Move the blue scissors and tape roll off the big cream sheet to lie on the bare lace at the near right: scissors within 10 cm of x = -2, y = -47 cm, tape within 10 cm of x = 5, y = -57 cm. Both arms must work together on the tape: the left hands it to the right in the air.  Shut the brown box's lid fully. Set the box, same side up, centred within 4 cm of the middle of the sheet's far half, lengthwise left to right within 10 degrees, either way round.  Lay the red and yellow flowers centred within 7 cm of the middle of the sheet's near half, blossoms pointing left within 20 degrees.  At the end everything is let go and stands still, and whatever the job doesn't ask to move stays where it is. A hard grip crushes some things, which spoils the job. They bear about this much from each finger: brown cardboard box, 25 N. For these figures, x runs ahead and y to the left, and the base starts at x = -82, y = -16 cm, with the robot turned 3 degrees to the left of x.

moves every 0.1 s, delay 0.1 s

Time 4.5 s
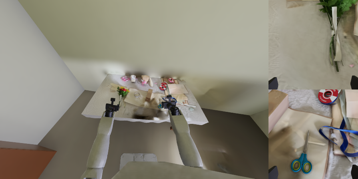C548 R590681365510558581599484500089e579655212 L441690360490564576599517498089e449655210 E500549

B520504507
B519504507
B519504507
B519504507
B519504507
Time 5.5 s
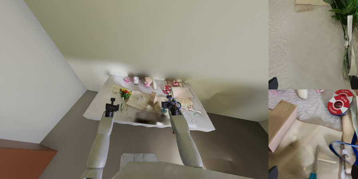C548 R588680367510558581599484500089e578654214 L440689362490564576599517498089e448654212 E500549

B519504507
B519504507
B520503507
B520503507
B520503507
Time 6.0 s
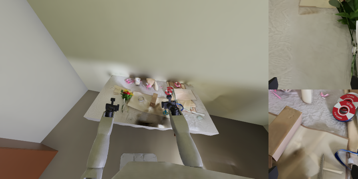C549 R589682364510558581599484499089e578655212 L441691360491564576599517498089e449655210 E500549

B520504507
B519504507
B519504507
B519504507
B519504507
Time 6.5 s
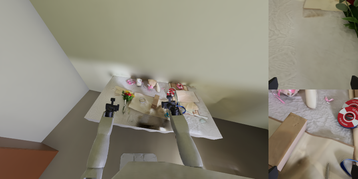C549 R584680361509558581599484500089e575654208 L436689355490564576599517499089e445654205 E500549

B520504507
B520504507
B520504507
B520504507
B519504507
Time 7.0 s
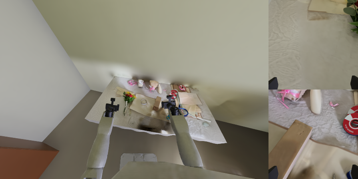C549 R590682363510558581599484500089e579656210 L442691359491564576599517498089e449655208 E500549

B519504507
B514503505
B509502503
B505501501
hold
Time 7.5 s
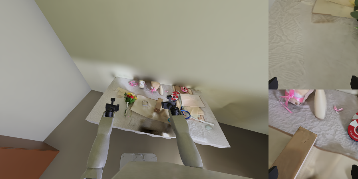C549 R589678362510558581599484500089e579652209 L441687357490564576599517498089e449652207 E500549

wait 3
R500501498
R501503496499501500500
R504508492498502501500
R506512487498503502500
R508518481497504503500
R507522477496504504500
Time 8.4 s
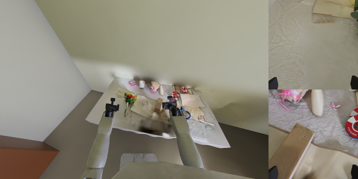C549 R592680359511559580599485497089e578652207 L441687357490564576599517498089e449652207 E500549

R508524474495505504487
R509524473495506503487
R509525473495506504478
R508525473495505504485
R509525473495505504477
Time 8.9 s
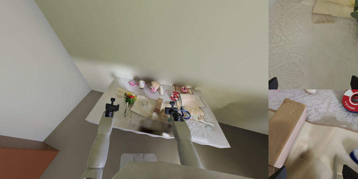C549 R597691348514566574599491489064e574652200 L441687357490564576599517498089e449652207 E500549

R510525473495505504486
R509526473495506504482
R508525474495506503491
R503517482497503502495e501498489
R502514485497502503500e505498491
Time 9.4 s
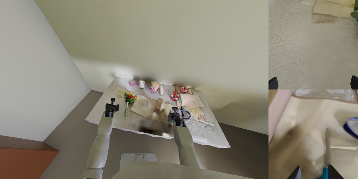C549 R602702336516572568598496481033e570651194 L441687357490564576599517498089e449652207 E500549

R507513486497503502500
R507512487497503501500
R505510489498502501500
R502509491e506499494
R501508492499501501500e506499494
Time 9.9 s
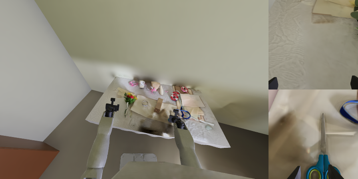C549 R604706331516574565597498477033e571651191 L441687357490564576599517498089e449652207 E500549

R504507491498502500500
R504506492
R502505494499501501500
R501506494
R502506494499501501500e507499496
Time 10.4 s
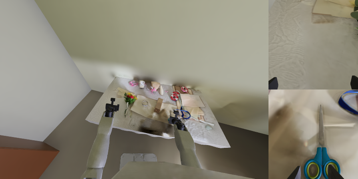C549 R605709328517576563597499476033e572650189 L441687357490564576599517498089e449652207 E500549

R501504496e507499497
R503502497
R501501499
hold
hold
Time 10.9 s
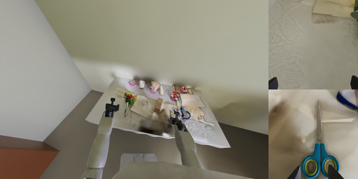C549 R605710327516576563597500474033e573650188 L441687357490564576599517498089e449652207 E500549

R501502501
R502503503
R504504508
R505505512
R507506520
R509508524
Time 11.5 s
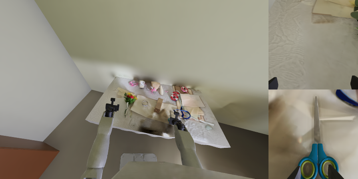C549 R607714328517577561596500474033e574651191 L441687357490564576599517498089e449652207 E500549

R509510527
R509510527e514501528
R508510524e513501525
R509510520
R506509514
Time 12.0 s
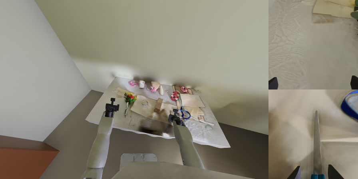C549 R610720339516577562597500474033e579652202 L441687357490564576599517498089e449652207 E500549

R504509510
R502507507
R500505504
R499504502
R499504500
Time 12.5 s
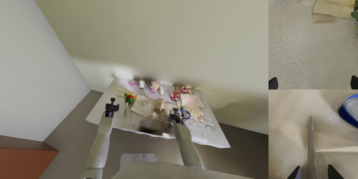C549 R613723342517576563596500473033e580652206 L441687357490564576599517498089e449652207 E500549

R499504499498499500467
R498503499498499501467
R502503498498500500481
R502502499499500500491
R502502498499500500491
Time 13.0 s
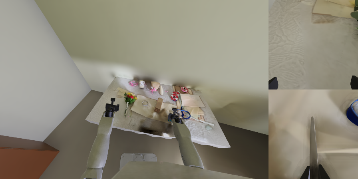C549 R611723344516576563597501475010e580652207 L441687357490564576599517498089e449652207 E500549

R501502498500500500491
R501500499
R501499498
R501491498
R501484498
R501477500
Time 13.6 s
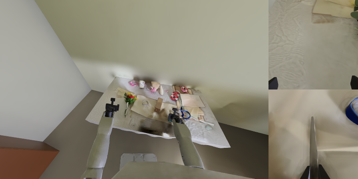C549 R611723342515577562597500475010e580652207 L441687357490564576599517498089e449652207 E500549

R500471503
R500475504
R500481504
R499490502
R499494501
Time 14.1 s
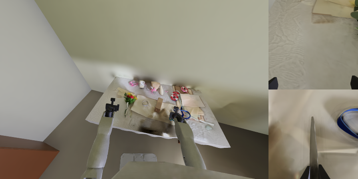C549 R612714343516577562597500476010e580652205 L441687357490564576599517498089e449652207 E500549

R499495502
R500495503
R499495503
R499495503
R499496502
R500497501
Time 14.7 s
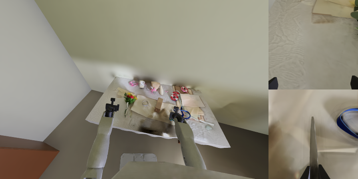C549 R612714342516577562597499476010e580652204 L441687357490564576599517498089e449652207 E500549

hold
hold
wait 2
R502498498
R503497497
R508495492 L500499500500500500492
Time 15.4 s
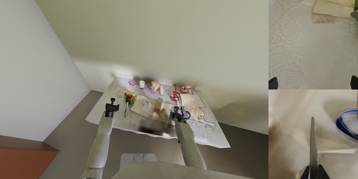C549 R612713343516576562597500475010e580652204 L441687357490564576599517498089e449652207 E500549

R513494487 L500500500500500500492
R520493481499501499491 L500500500500500500484
R524495477 L500500500500500500489
R525498474500501500491 L500499500500500500483
R526500473 L500500500500500500489
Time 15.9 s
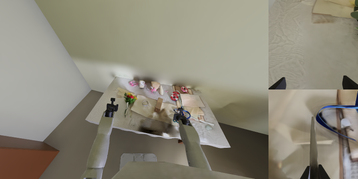C549 R620710335518577562596499474010e584651198 L441687357490564576599517498067e449652207 E500549

R528503471499502500491e519493476 L500500500500500500482
R527503472e519492477 L500500500500500500489
R528501473 L500499500500500500484
R529501473500501499491 L500500500500500500490
R527502473500502499491 L500500500500500500488
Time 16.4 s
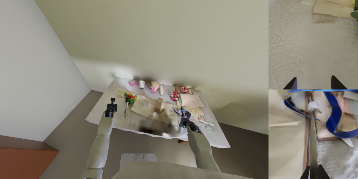C549 R633710322519577561596500471010e591648187 L441687357490564576599517498038e449652207 E500549

R525502473 L500500500500500500494
R524502473500501501491 L500500500500500500494
R526502473
R527503474499502499491
R524506476
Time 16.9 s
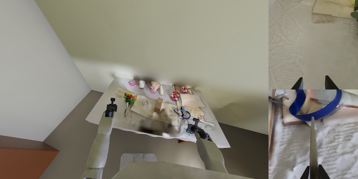C549 R647711309521577560595500468010e595644178 L441687357490564576599517498027e449652207 E500549

R517512481e512492489
R514518484500500501491e511494493
R511522489
R505524494
R501520498
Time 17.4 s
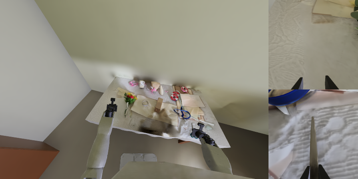C549 R655718301523577560594499466010e599642175 L441687357490564576599517498027e449652207 E500549

R498515502
R498507504
R498503505
R498501503500500500521
R498501502500500500521
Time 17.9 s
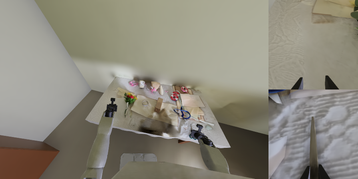C549 R655723300522577560594500466011e599643176 L441687357490564576599517498027e449652207 E500549

R498500502500500500517
R499500502
R499500502
hold
hold
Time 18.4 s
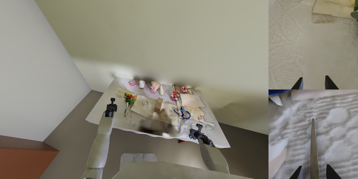C549 R655723301522577560594500466029e599643176 L441687357490564576599517498027e449652207 E500549

R499498500
R499496500
R499492497
R499487495
R497482491
R497482484
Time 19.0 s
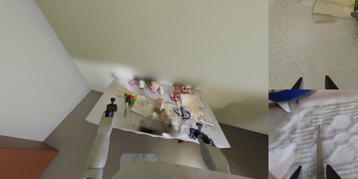C549 R654719302521577561594500467029e599642175 L441687357490564576599517498027e449652207 E500549

R498489487
R497492487
R497491486
R497488487
R498493488
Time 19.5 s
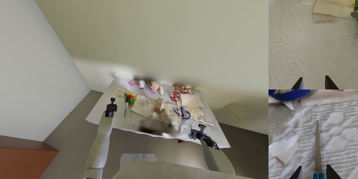C549 R652712297522576561594499467029e598640169 L441687357490564576599517498027e449652207 E500549

R498495490
R498496491
R499495492
R499496491
R499496493
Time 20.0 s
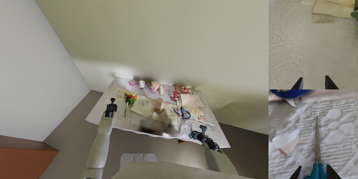C549 R651710293522577560594499467029e597639165 L441687357490564576599517498027e449652207 E500549

R499496493
R499496493
R500498494
R501500496e504497496
R501501497e504497497
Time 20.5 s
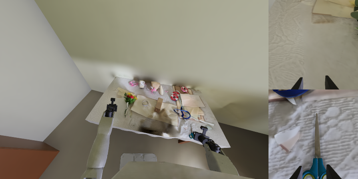C549 R651708291522577560594499467029e596638163 L441687357490564576599517498027e449652207 E500549

R502500497
R501500498
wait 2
L503500501e500500501
L511503505500501499500e501500505
L524506510500503497500e503500510
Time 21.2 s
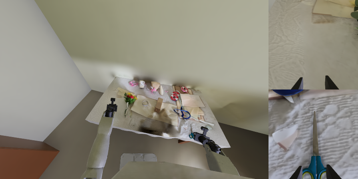C549 R651709290522577560594499466029e597638162 L442687357490564576598517498027e449652208 E500549

L536510516500504495500e505500516
L545510521500505495500e506500522
L553512523499505494500e507499526
L560512524499506494500e508499529
L564512524499506494500e509498531
